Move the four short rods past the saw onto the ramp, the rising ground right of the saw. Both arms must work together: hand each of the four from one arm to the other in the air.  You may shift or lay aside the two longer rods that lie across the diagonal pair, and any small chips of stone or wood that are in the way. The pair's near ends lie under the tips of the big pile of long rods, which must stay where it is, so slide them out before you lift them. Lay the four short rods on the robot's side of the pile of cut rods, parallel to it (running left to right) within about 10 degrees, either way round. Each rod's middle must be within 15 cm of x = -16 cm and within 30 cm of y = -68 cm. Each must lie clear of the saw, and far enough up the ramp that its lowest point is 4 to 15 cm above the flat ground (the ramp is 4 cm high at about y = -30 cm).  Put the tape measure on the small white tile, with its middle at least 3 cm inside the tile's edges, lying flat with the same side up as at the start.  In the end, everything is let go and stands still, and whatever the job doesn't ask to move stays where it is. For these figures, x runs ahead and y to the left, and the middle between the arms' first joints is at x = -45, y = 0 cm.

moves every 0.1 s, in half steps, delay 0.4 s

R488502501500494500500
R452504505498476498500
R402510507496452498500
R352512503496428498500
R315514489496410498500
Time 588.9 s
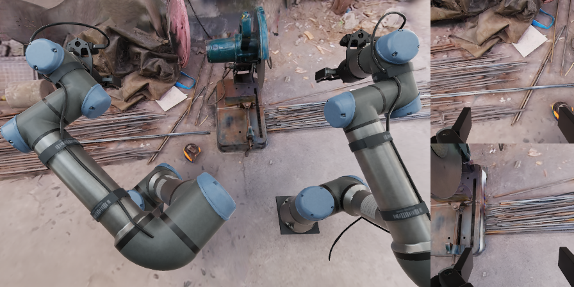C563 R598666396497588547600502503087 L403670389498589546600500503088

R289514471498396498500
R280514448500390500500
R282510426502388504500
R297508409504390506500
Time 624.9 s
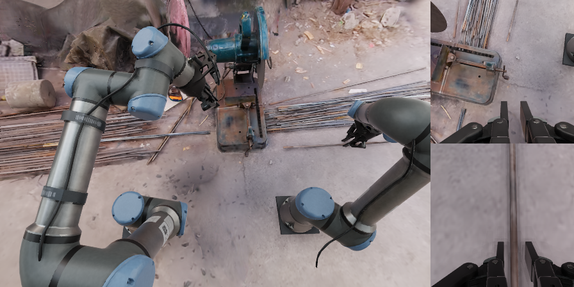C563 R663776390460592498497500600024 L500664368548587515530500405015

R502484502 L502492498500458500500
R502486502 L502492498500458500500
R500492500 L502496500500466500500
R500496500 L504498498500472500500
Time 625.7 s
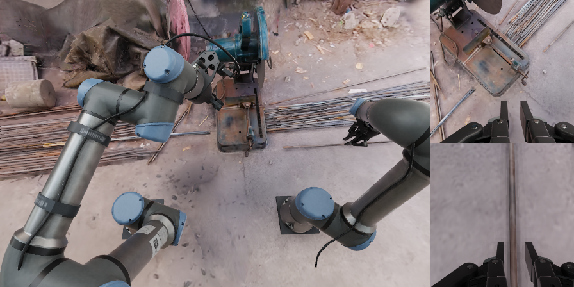C563 R663773391460592498497500600024 L500662369533587537575499434015

L503506512
L502520548500498502500
L497544602498494502500
L485572657496488504500
L468602699494484504500
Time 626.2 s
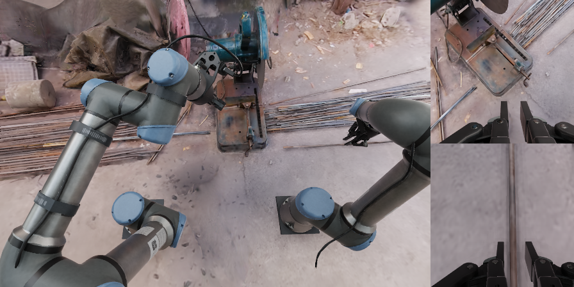C563 R663773390460592498497500600024 L500662369532587538577500436015

L448634724492480507500
L421664740492478507500
L395690736490478507500
L423628648494486504500
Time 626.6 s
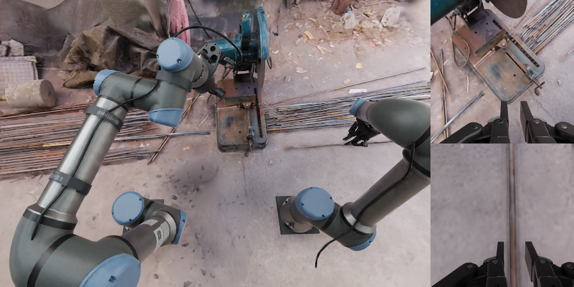C563 R663773390460592498497500600024 L498673393529588538580500440015

L410640635494486502500
L388666635494484502500
L398652616494486502500
L394650592494488502500
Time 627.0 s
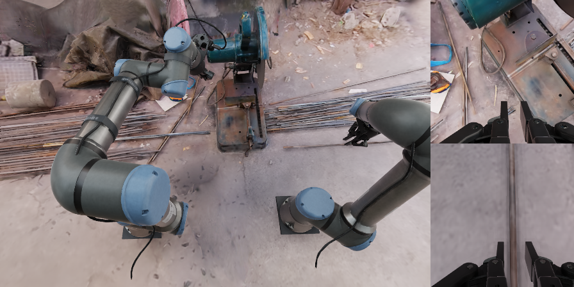C563 R663773390460592498497500600024 L485700429521591537586500450015

L386658581494486502500
L350712589492482503500
L374676559494486502500
L400638535496490502500
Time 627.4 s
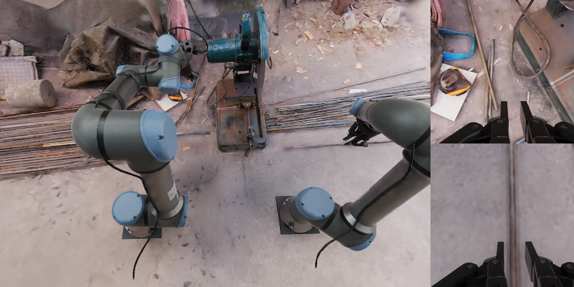C563 R663773390460592498497500600024 L469726451517592535590500457015

L435586519496492500500
L471538508
L488510503
hold
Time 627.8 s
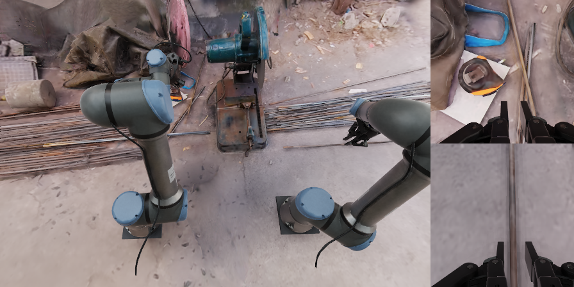C563 R663773390460592498497500600024 L446758464512594533594500465015

hold
hold
hold
hold
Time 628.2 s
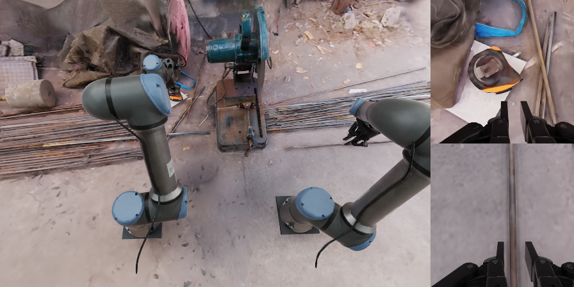C563 R663773390460592498497500600024 L441766465512594532595500467015

L507510518502498500500
L533538564508492499500
L571576617514486499500
L613612646520482499500
L633630641522480494500
L628624611520482493500
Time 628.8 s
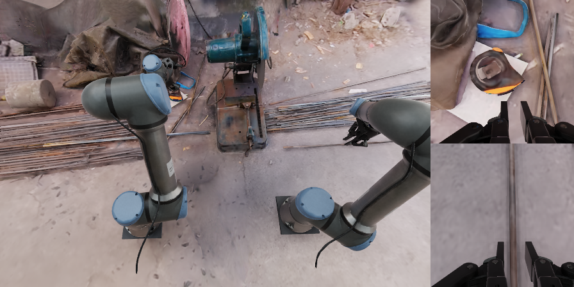C563 R663773390460592498497500600024 L441767467511594533595500469015

L595588567514488493500
L550544528506496498500
L518512503
L508500497
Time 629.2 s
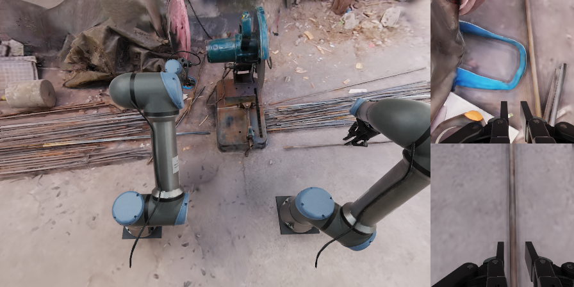C563 R663773390460592498497500600024 L461789494509588547598500482015

L508500497
L506500500
L506500498
L506500498
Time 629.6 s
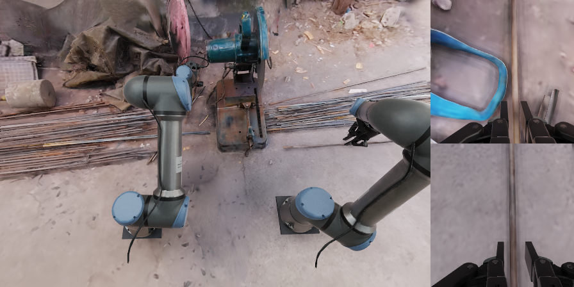C563 R663773390460592498497500600024 L467795498509587549599500484015

L504500498
hold
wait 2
L502500500
L502502500
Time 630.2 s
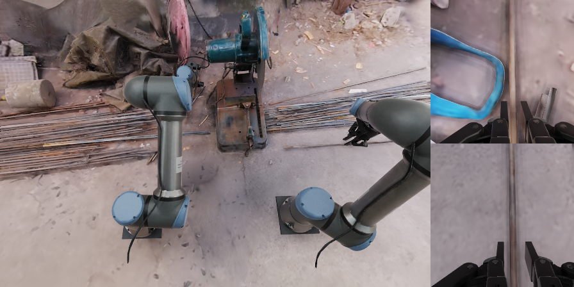C563 R663773390460592498497500600024 L468795498509587549599500483015

L502504500
L502506500
L502508500
L502508500
L500508500
L500510498
L500512498
L500512498
L500512498
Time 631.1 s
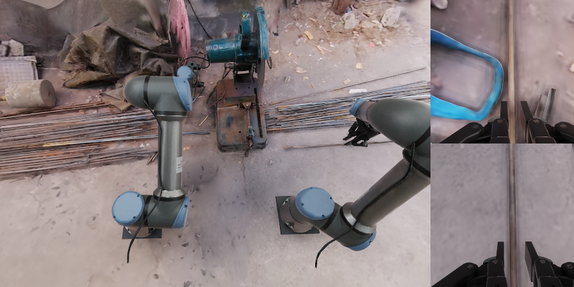C563 R663773390460592498497500600024 L468795498509587549599500483015

L500508498
L500508498
L500508498
L500510498
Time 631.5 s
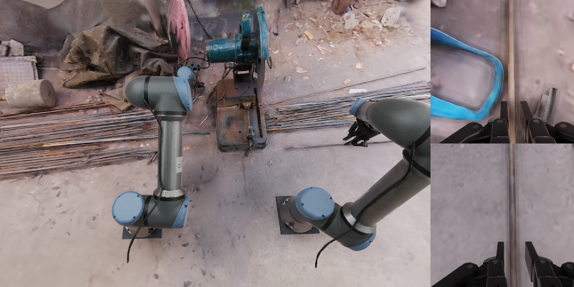C563 R663773390460592498497500600024 L468796498509587549599500483015

L500510498
L500510500
L500508500
L500508500
L500506498
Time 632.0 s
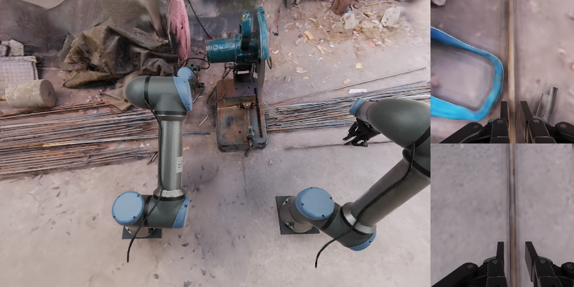C563 R663773390460592498497500600024 L468797498509586549599500483015

L500506498
L500504498
L500504498
L500504498
hold
L502502504
L507500508
L507500512
L507500510
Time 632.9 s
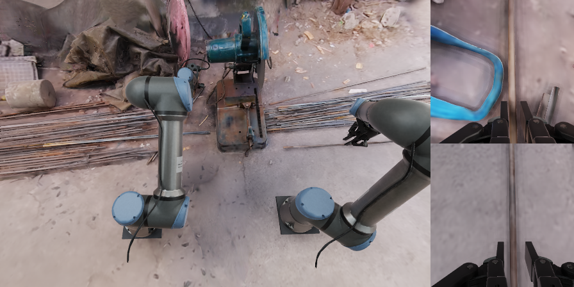C563 R663773390460592498497500600024 L468798498509587549599500483015

L505500510
L507500508
L507500508
L507500508
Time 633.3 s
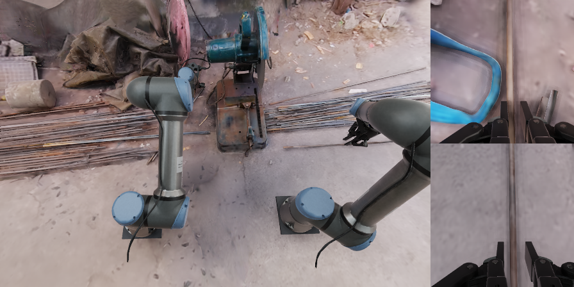C563 R663773390460592498497500600024 L469798499509587549599500483015

L504500506
L504500506
L504500504
L504500506
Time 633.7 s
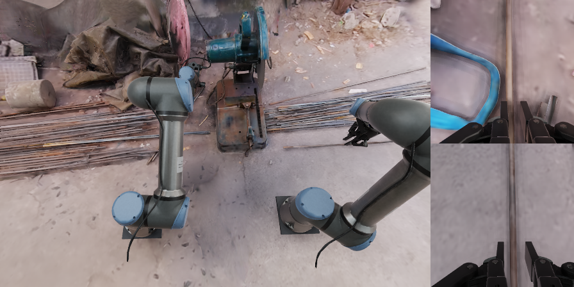C563 R663773390460592498497500600024 L470798500509587549599500483015

L504500504
L504500506
L504500506
L504500506
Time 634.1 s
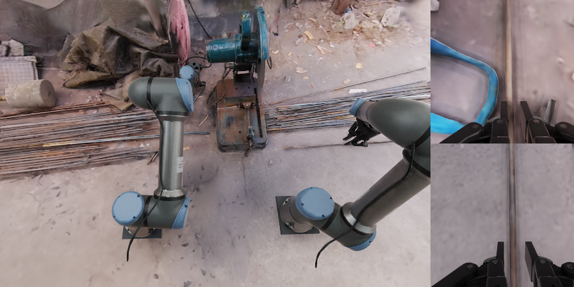C563 R663773390460592498497500600024 L470798501509587549599500483015

L504500504
L504500504
L504500504
L504500504500500500485
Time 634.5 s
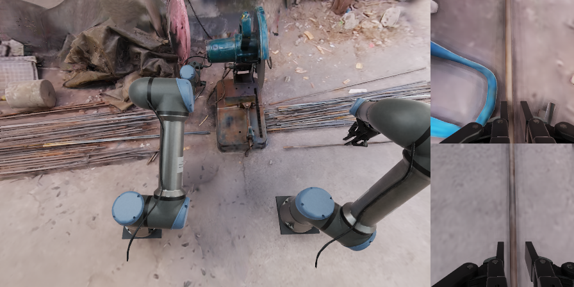C563 R663773390460592498497500600024 L471798502509587549599500483015

L502500502500500500485
L502500500500500500486
L502500500500500500493
L502500500500500500493
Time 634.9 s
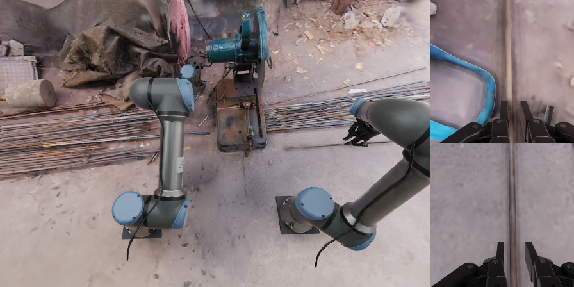C563 R663773390460592498497500600024 L471798503509587549599500483014

L500500500500500500493
hold
hold
L500498500
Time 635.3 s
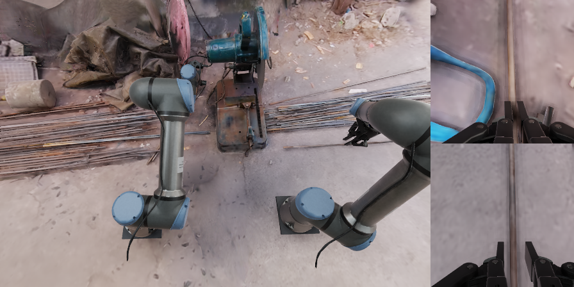C563 R663773390460592498497500600024 L471798503508587549599500484008

L500496500
L499480492
L497466484
L489446463500502500493
L484438447
L475434430502506500493
L467436428502506500493
L470450442
L477460458
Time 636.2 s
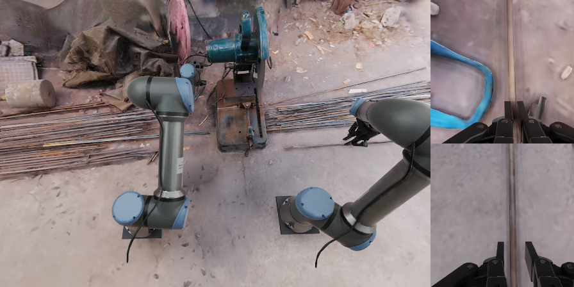C563 R663773390460592498497500600024 L471793498509587548598500482008

L485478483
L488486495
L490492505
L490494505
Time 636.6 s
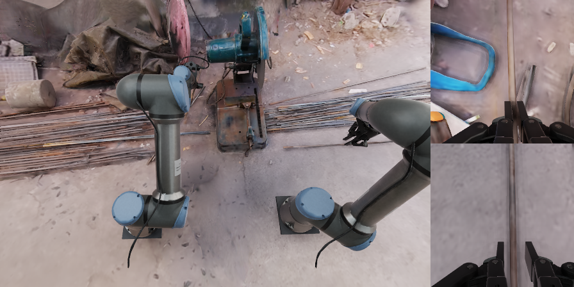C563 R663773390460592498497500600024 L468783485511587548598499479008

L494494504
L496496502
hold
hold
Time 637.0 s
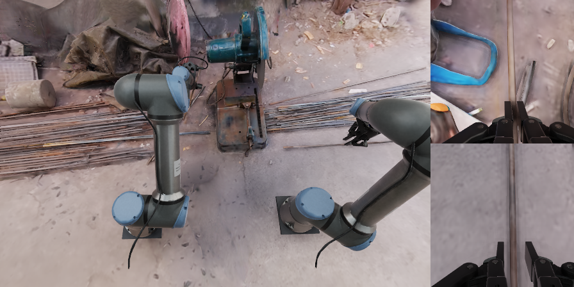C563 R663773390460592498497500600024 L467782484511587548598499479008

hold
R484488497 L495490480500504500493
R468476494 L489478463
R435456491 L481458431500508500493
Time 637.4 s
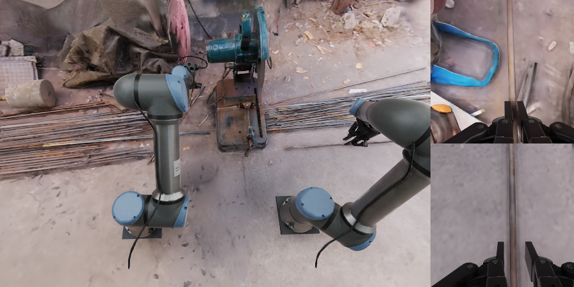C563 R663773390460592498497500600024 L466781484511587549598500479008

R419446490500500502500 L476446416500508500493
R405438487 L471436400500510500493
R405436487500500504500 L469434400500508500493
R403434485 L468434398500510500493
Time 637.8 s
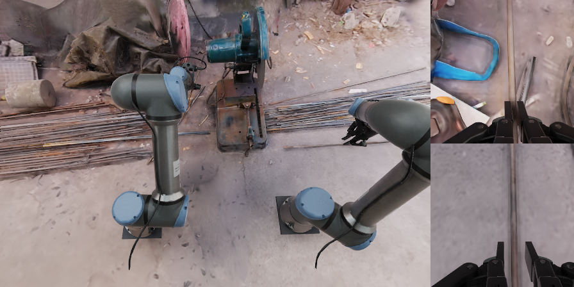C563 R659770390460592498497500600024 L465779480512587548597500477008

R403434487 L468436398500510500493
R401434485500498502500 L470436396500510500493
R403436485 L470436396500508500493
R403436485 L470434396500510500493
